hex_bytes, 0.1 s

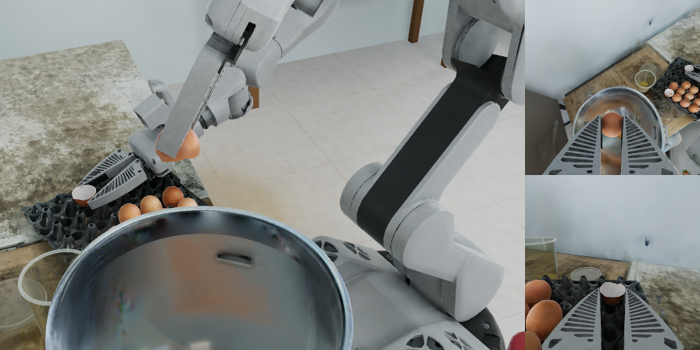R -314 731 900, -76 30 -58, -61 -2 79, 39. L -80 331 501, -47 88 -12, 14 21 97, 34. Base. Camera 805, 0 61 79, 100 0 0

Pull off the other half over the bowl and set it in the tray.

81B7EB7FB80C80E7FCAE9800800800800800800BC4800800800
